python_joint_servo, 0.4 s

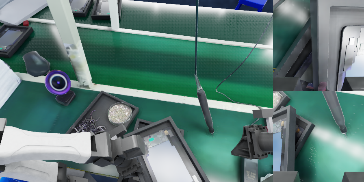R joints -38 81 65 -83 -38 -62, 184 -327 145, 28 57 -77, 44 -79 -42, 20. L joints -69 75 44 -37 -4 -100, 77 -4 74, 20 -32 -92, 50 -78 38, 19. Camera -79 -24 771, 59 11 -80, 18 -98 0
right.servo_j([-0.658, 1.412, 1.128, -1.440, -0.666, -1.087])
right.gripper.move(0.020)
left.servo_j([-1.201, 1.308, 0.763, -0.637, -0.076, -1.753])
left.gripper.move(0.019)

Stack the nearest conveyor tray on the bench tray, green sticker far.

left.servo_j([-0.951, 1.299, 0.766, -0.676, 0.076, -1.323])
left.gripper.move(0.000)
